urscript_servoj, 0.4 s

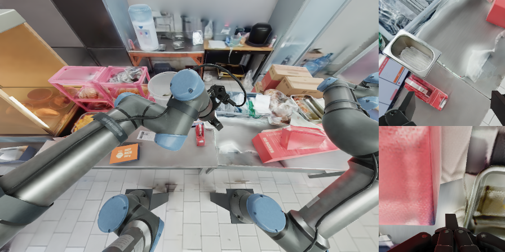R joints -130 -139 -50 -70 73 -141, 517 -1024 164, -5 -35 -94, 99 13 -10, 0. L joints -118 -81 -109 -54 78 23, 368 -108 337, 28 -39 -88, -82 -58 0, 88. Camera 76 1 768, 52 0 -86, 0 -100 0
servoj([-2.2717, -2.4330, -0.8662, -1.2186, 1.2670, -2.4629]) # right
rq_move(255) # right
servoj([-2.0661, -1.4113, -1.9100, -0.9355, 1.3599, 0.3933]) # left
rq_move(0) # left

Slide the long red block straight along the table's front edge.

servoj([-2.2739, -2.4535, -0.9366, -1.1277, 1.2673, -2.4652]) # right
